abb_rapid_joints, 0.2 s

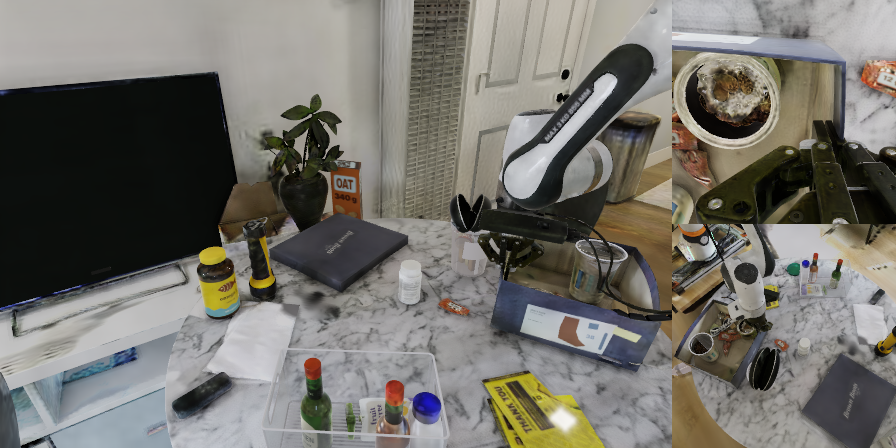R joints -9 27 -6 -125 5 154 52, 538 -147 110, 0 0 -100, 95 31 0, 5. Camera 280 603 606, 64 -62 -45, -71 -71 -3
MoveAbsJ [-8.9,27.1,-6.0,-125.1,5.4,153.7,52.4], vmax, fine, tool0;
g_MoveTo 5.2;

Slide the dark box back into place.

MoveAbsJ [-10.3,25.7,-5.6,-126.8,5.0,154.1,48.7], vmax, fine, tool0;
g_MoveTo 0.0;
